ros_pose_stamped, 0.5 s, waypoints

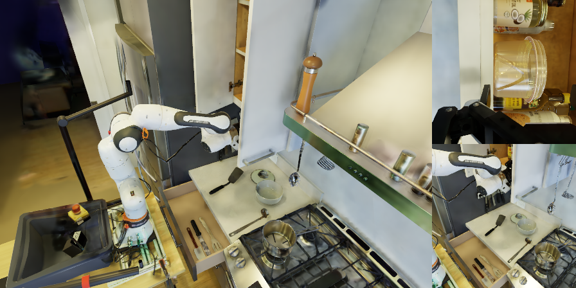R 708 -29 589, 98 19 9, -9 1 100, 88. Camera -19 -980 1290, 36 72 -59, 89 -45 0
pose: {position: {x: 0.7083, y: -0.0294, z: 0.5890}, orientation: {x: 0.425, y: 0.526, z: 0.562, w: 0.477}}
gripper: {position: 0.0884}

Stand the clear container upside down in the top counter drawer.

pose: {position: {x: 0.7236, y: -0.0266, z: 0.5858}, orientation: {x: 0.430, y: 0.519, z: 0.565, w: 0.476}}
gripper: {position: 0.0880}
